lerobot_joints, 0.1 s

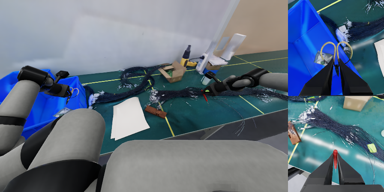R joints -51 78 -60 -99 58 27 -24, 512 -347 165, 47 30 -83, 56 -83 1, 11. L joints 11 65 39 -116 22 77 -47, 465 524 191, 47 6 -88, -10 -99 -12, 17. Torso joints 606. Base. Camera 63 58 592, 69 0 -72, 0 -100 0
{"right_j1.pos": -51.3, "right_j2.pos": 78.1, "right_j3.pos": -59.8, "right_j4.pos": -98.5, "right_j5.pos": 58.5, "right_j6.pos": 27.1, "right_j7.pos": -23.8, "right_grip.pos": 12, "left_j1.pos": 10.6, "left_j2.pos": 65.4, "left_j3.pos": 38.8, "left_j4.pos": -116.2, "left_j5.pos": 21.8, "left_j6.pos": 76.5, "left_j7.pos": -47.2, "left_grip.pos": 18, "t1.pos": 605.9, "forward.pos": 0.0, "left.pos": 0.0, "turn_left.pos": 0.0}

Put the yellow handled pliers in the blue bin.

{"right_j1.pos": -51.3, "right_j2.pos": 78.1, "right_j3.pos": -59.8, "right_j4.pos": -98.5, "right_j5.pos": 58.5, "right_j6.pos": 27.1, "right_j7.pos": -23.8, "right_grip.pos": 0, "left_j1.pos": 10.5, "left_j2.pos": 66.8, "left_j3.pos": 38.2, "left_j4.pos": -113.2, "left_j5.pos": 21.1, "left_j6.pos": 77.5, "left_j7.pos": -47.3, "left_grip.pos": 0, "t1.pos": 605.9, "forward.pos": 0.0, "left.pos": 0.0, "turn_left.pos": 0.0}
